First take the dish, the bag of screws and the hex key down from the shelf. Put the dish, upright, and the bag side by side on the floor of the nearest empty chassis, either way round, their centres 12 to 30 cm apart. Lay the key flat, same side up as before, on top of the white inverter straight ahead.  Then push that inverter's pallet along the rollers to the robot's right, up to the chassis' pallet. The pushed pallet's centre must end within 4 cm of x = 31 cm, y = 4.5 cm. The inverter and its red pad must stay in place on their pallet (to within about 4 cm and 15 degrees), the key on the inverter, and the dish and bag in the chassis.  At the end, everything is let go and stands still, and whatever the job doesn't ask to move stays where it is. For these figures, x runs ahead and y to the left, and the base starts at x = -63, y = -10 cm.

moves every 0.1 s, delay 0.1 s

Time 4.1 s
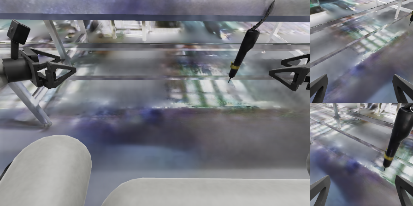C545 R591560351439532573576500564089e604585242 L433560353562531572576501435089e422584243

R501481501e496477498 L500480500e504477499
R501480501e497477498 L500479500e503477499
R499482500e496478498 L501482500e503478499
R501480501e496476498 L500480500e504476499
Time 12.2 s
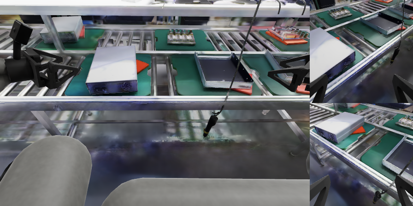C545 R591561351439532572577501564089e604585242 L434560353562531572575501434089e422584243

R502475501e498475499 L498476501e502475500
R501476501e497476499 L499478501e503476500
R502476501e496475499 L497478501e504475500
R502475501e497475499 L498477500e503475500
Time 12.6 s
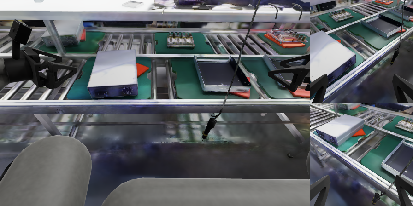C545 R591561351439532572577500564089e604585242 L434560353562531572575501434089e422584243

R501477501e496476499 L499478500e503476499
R502475501e496474498 L498477501e504474499
R502475500e497474499 L497476501e503474500
R501477501e495476499 L498479501e504475499
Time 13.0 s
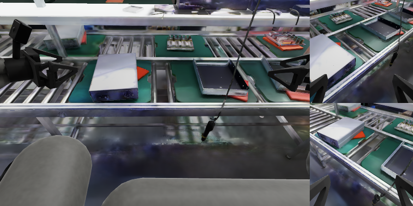C545 R591561351439532572576501565089e604585242 L434560353563531572575501434089e422584243

R502479501e495478499 L497481500e505478499
R503485501e496485499 L497487500e504485500
R501493500e496492499 L498494501e504492500
R500496500e496495498 L498497501e504495500
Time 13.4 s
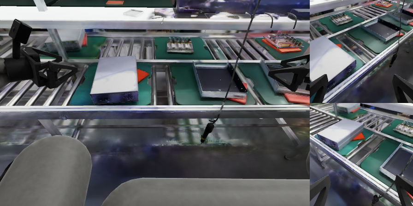C545 R591561351439532573577500564089e604585242 L434560353562531572575501434089e422584243

R500496501e496495499 L498498500e504495499
R500496501e496495499 L498498500e504495499
R501496500e495495499 L498498500e504495500
R501496501e495495499 L498498500e504495500
R501497501e495495498 L498498500e504495499
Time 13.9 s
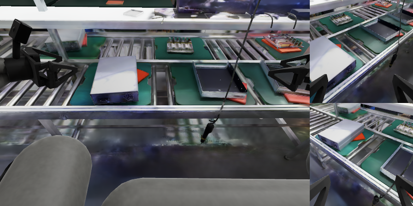C545 R591561351439532572577500564089e604585242 L434560353562531572575501434089e422584243

R501498500e495495498 L498499501e504495499
Re495496498 L499499501e505496499
Re495496498 Le505496499
Re495496498 Le505496499
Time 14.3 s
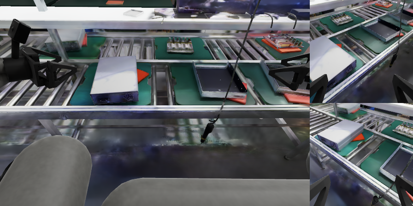C545 R591560351439532573577500564089e604585242 L434559353562531572576500435089e421584243

Re495496498 Le505496499
B504502500
B509505500
B513507500
B516508501
B517509501
B517509500
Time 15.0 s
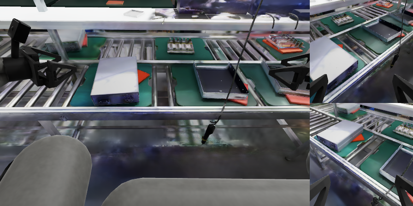C545 R591560351439532573577500564089e604585242 L434559353562531572576501435089e421584243

B517509500
B517509500
B518509500
B518509500
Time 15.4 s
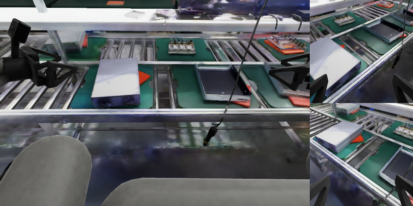C545 R591560351439532573577500564089e604585242 L434559353562531572576501435089e421584243

B518509501
B518509501
B517509500
B517509500
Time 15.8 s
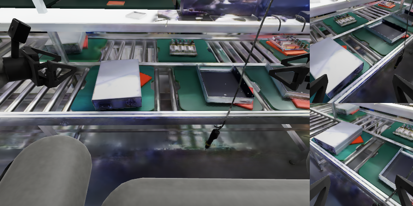C545 R591560351439532573577500564089e604585242 L434559353562531572576501435089e421584243

B517509501
B517509501
B517509501
B518509500
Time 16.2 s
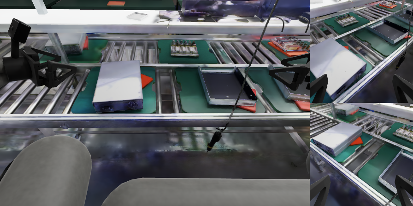C545 R591560351439532573577500564089e604585242 L434559353562531572576501435089e421584243

B518509500
B518509501
B517509501
B517509500
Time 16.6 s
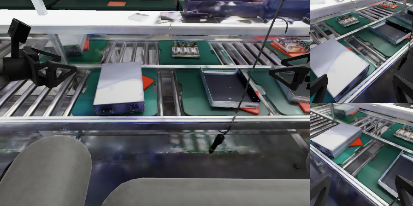C545 R591560351439532573577500564089e604585242 L434559353562531572576501435089e421584243

B517509500
B517509501
B518509501
B518509500
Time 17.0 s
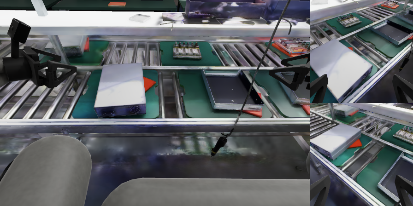C545 R591560351439532573577500564089e604585242 L434559353562531572576501435089e421584243

B518509500
B517509501
B517509501
B517509500
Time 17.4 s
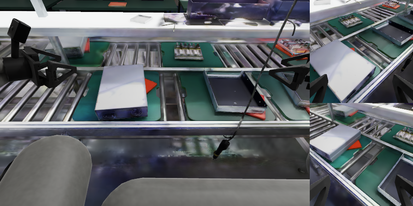C545 R591560351439532573577500564089e604585242 L434559353562531572576501435089e421584243

B517509500
B518509501
B518509501
B518509501
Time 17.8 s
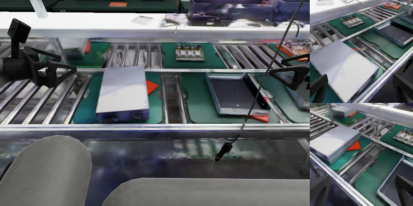C545 R591560351439532573577500564089e604585242 L434559353562531572576501435089e421584243

B517510500
B517510500
B517509501
B517509501
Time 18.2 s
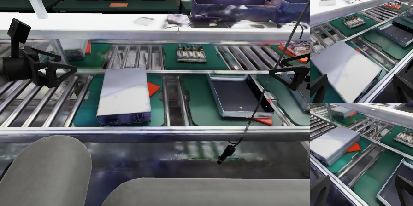C545 R591560351439532573577500564089e604585242 L434559353562531572576501435089e421584243

B518509501
B518509500
B518509500
B518509501
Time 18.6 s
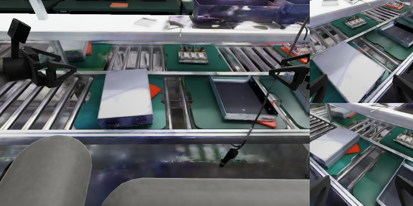C545 R591560351439532573577500564089e604585242 L434559353562531572576501435089e421584243

B517509500
B517509500
B517509501
B517509501
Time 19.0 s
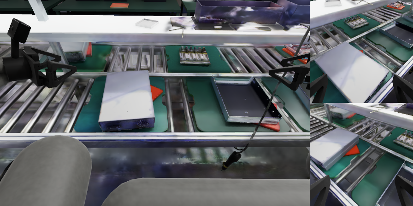C545 R591560351439532573577500564089e604585242 L434559353562531572576501435089e421584243

B517509500
B517509500
B518509501
B518509501
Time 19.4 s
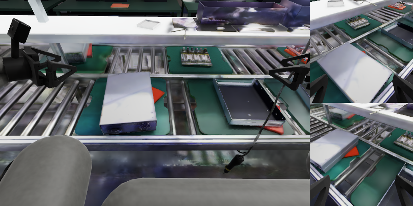C545 R591560351439532573577500564089e604585242 L434559353562531572576501435089e421584243

B518509501
B518509500
B517509500
B517509501
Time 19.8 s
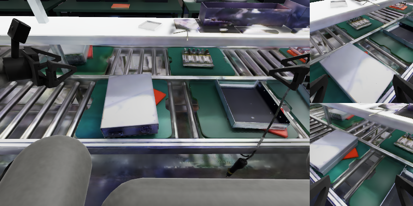C545 R591560351439532573577500564089e604585242 L434559353562531572576501435089e421584243

B517509501
B517509500
B517509500
B517509501
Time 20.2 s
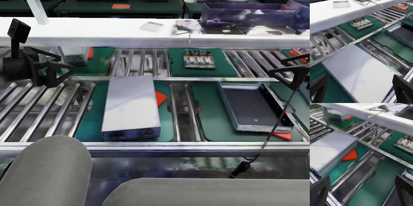C545 R591560351439532573577500564089e604585242 L434559353562531572576501435089e421584243

B518509501
B518509501
B518509501
B518509500
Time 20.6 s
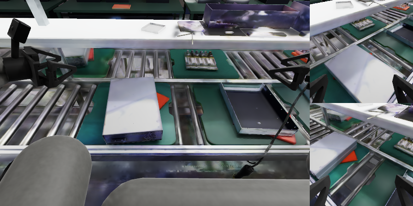C545 R591560351439532573577500564089e604585242 L434559353562531572576501435089e421584243

B517509500
B517509500
B517509500
B517509501
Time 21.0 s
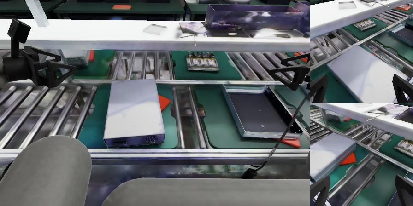C545 R591560351439532573577500564089e604585242 L434559353562531572576501435089e421584243

B517509501
B518510501
B518510501
B518510501
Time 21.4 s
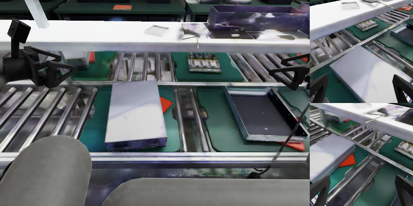C545 R591560351439532573577500564089e604585242 L434559353562531572576501435089e421584243

B518509500
B517509500
B517509501
B517509501
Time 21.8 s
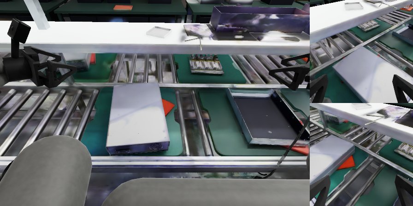C545 R591560351439532573577500564089e604585242 L434559353562531572576501435089e421584243

B517509500
B518509500
B518509501
B518509501
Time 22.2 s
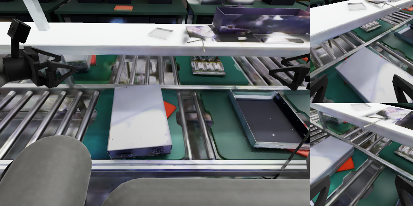C545 R591560351439532573577500564089e604585242 L434559353562531572576501435089e421584243

B517509500
B517509500
B517509501
B517509501
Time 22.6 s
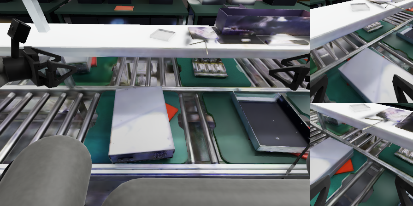C545 R591560351439532573577500564089e604585242 L434559353562531572576501435089e421584243

B518509501
B518509500
B518509500
B517509501
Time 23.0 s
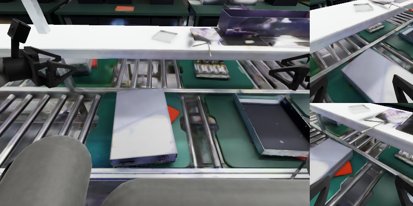C545 R591560351439532573577500564089e604585242 L434559353562531572576501435089e421584243

B517509501
B517509500
B517509500
B518509501
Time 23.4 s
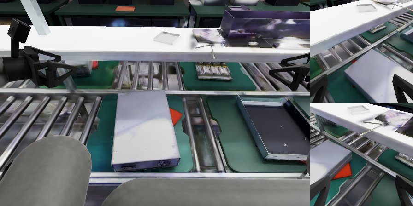C545 R591560351439532573577500564089e604585242 L434559353562531572576501435089e421584243

B518509501
B518509501
B517509500
B517509500
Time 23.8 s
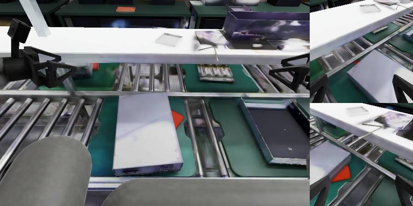C545 R591560351439532573577500564089e604585242 L434559353562531572576501435089e421584243

B517509501
B517509501
B518509500
B518509500
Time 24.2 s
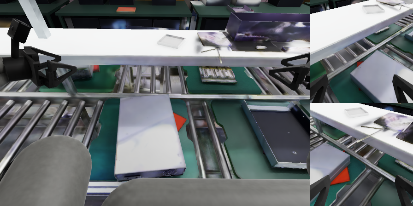C545 R591560351439532573577500564089e604585242 L434559353562531572576501435089e421584243

B518509501
B517509501
B517509500
B517509500
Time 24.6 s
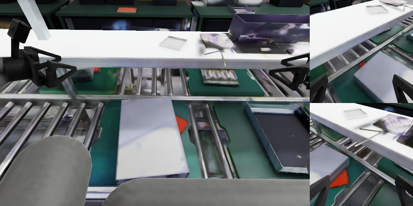C545 R591560351439532573577500564089e604585242 L434559353562531572576501435089e421584243

B517509501
B518509501
B518509501
B518509500
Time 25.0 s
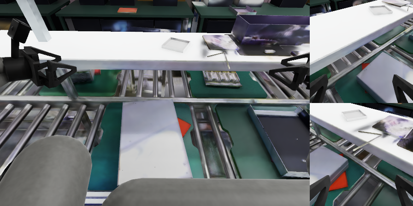C545 R591560351439532573577500564089e604585242 L434559353562531572576501435089e421584243

B517509500
B517509501
B517509501
B517509500
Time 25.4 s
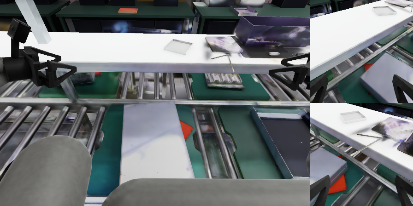C545 R591560351439532573577500564089e604585242 L434559353562531572576501435089e421584243

B518509500
B518509501
B518509501
B517509501
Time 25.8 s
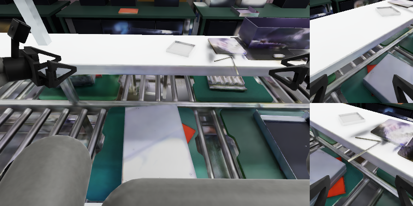C545 R591560351439532573577500564089e604585242 L434559353562531572576501435089e421584243

B517509500
B517509500
B517509501
B518509501
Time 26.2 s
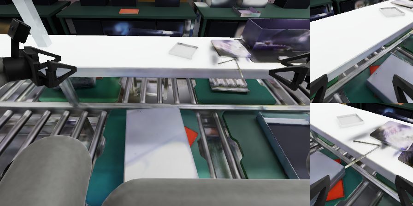C545 R591560351439532573577500564089e604585242 L434559353562531572576501435089e421584243

B518509500
B518509500
B518509501
B513507501
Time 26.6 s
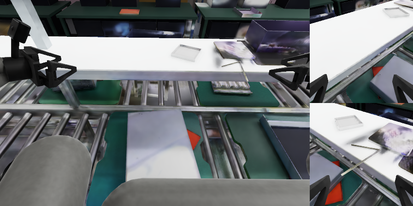C545 R591560351439532573577500564089e604585242 L434559353562531572576501435089e421584243

B508505500
B504503500
hold
hold
